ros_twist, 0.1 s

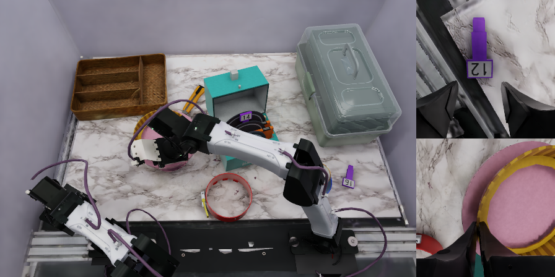R 223 158 152, 7 55 -83, 92 29 27, 3. L 83 443 48, 24 46 -86, 89 -45 0, 55. Camera -156 38 956, 48 0 -88, -1 -100 -1

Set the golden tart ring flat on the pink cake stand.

right_twist: {linear: {x: 0.005, y: 0.000, z: 0.008}, angular: {x: 0.02, y: -0.02, z: 0.00}}
right_gripper: {position: 0.000}
left_twist: {linear: {x: 0.000, y: 0.000, z: 0.000}, angular: {x: 0.00, y: 0.00, z: 0.00}}
left_gripper: {position: 0.056}
